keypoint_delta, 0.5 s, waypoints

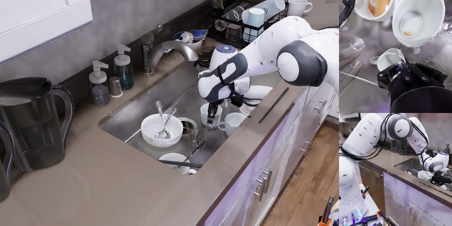R 164 914 1108, -7 99 9, -22 8 -97, 6. Camera 768, 0 62 78, 100 0 0

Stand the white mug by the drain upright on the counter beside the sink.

R500303459499500497502499509
